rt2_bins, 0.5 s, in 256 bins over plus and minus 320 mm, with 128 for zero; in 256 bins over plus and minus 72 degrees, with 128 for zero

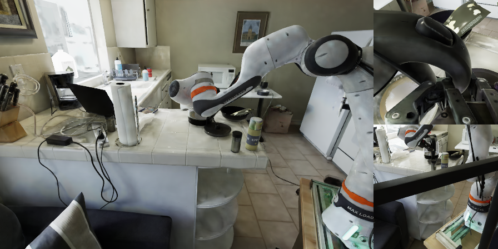R 617 -196 702, -21 -84 -50, -89 37 -25, 25. Camera 294 680 1045, 45 -79 -42, -87 -50 1

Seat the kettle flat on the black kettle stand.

0 128 128 153 128 128 128 255
